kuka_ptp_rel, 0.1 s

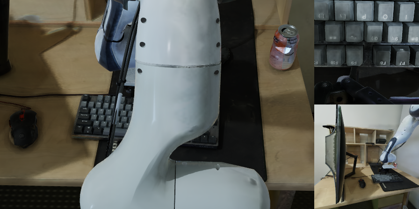R joints 0 32 6 -125 -5 159 12, 555 70 15, 3 2 -100, 6 100 2, 88. Camera -409 3 985, 70 4 -71, 5 -100 0

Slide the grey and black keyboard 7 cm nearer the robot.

PTP_REL {A1 0.17, A2 -1.21, A3 -0.01, A4 -2.58, A5 -0.35, A6 1.36, A7 -0.11}
GRIP(87.7)
